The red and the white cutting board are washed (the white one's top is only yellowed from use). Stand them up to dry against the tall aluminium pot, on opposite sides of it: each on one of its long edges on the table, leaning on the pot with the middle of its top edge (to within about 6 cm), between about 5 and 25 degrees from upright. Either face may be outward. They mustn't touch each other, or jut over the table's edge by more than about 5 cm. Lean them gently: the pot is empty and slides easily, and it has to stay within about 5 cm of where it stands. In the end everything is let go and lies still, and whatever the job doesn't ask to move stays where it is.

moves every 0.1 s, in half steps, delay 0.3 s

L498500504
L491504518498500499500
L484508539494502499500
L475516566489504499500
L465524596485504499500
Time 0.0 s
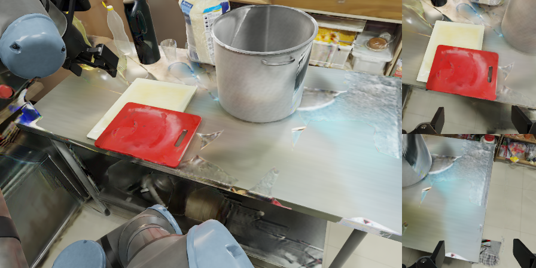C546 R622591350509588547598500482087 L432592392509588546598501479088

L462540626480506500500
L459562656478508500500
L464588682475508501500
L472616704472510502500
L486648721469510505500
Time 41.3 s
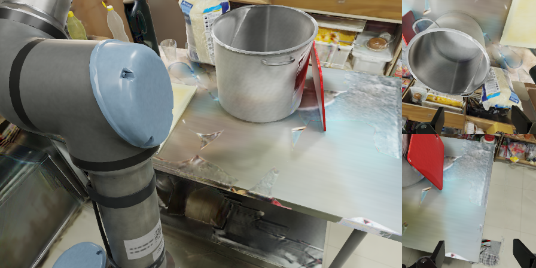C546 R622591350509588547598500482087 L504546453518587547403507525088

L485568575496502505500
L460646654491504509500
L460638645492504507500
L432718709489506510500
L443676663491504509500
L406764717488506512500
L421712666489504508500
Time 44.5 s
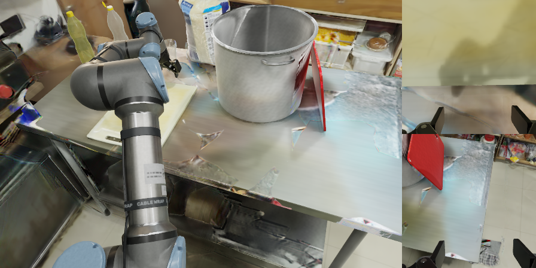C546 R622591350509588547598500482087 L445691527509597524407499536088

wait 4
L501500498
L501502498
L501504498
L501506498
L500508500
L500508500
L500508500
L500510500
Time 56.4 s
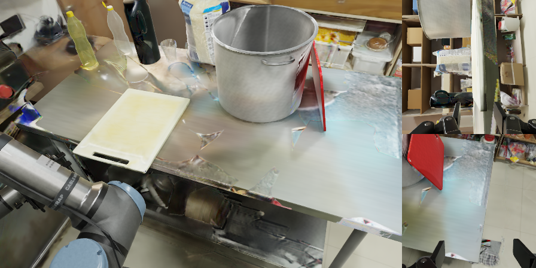C546 R622591350509588547598500482087 L362689412566500576499600501048

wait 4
L508502511
L515502520
L522504528
L528506533
L531506537
L531506537
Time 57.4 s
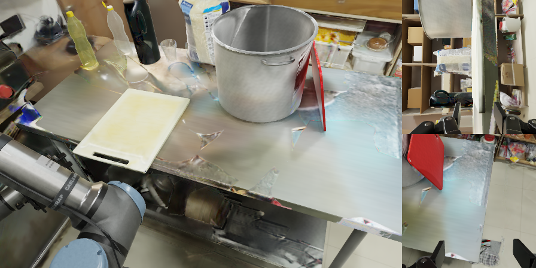C546 R622591350509588547598500482087 L363689413566500576500600501048

L527506533
L527506533
L528506533
L530508534
L531508537
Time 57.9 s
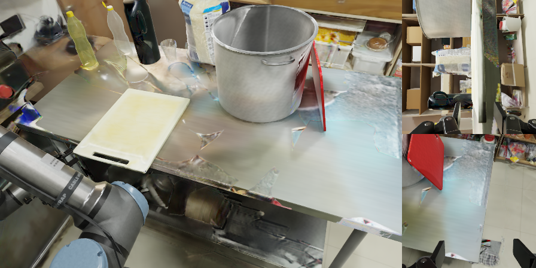C546 R622591350509588547598500482087 L367690418566500575500600501048

L531508537
L533508538
L527506533
L520504523500500500460
L513504515500500500460
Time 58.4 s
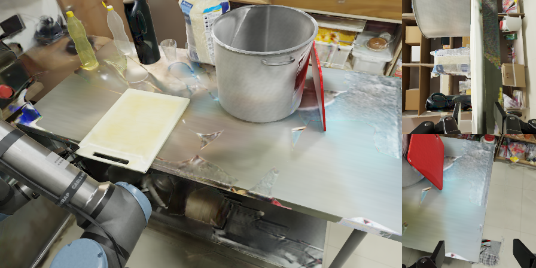C546 R622591350509588547598500482087 L372691423566500576500600501048

L507502508500500500460
L505502504
L501502503502500501463
L501502503502498501479
L499500502502500501487
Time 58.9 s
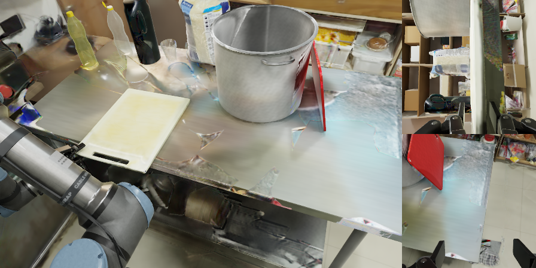C546 R622591350509588547598500482087 L374691426566500575500600501021

L499500502500500500487
L500498500500500500487
L498498499
hold
hold
